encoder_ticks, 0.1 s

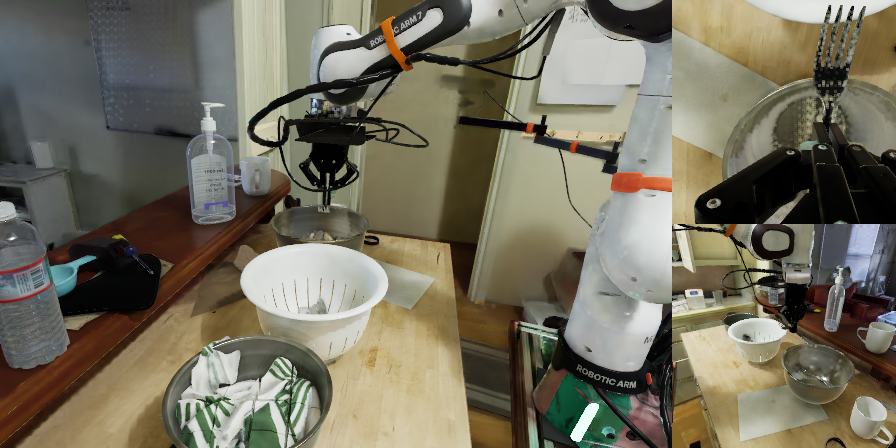R joints -6 1 -6 -117 -2 120 61, 546 -118 233, 1 -1 -100, 95 30 0, 7. Camera 221 636 511, 34 -86 -38, -92 -39 5
1979,2060,1982,712,2030,3409,2738,7

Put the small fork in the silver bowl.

1959,2123,1964,756,2020,3432,2710,0
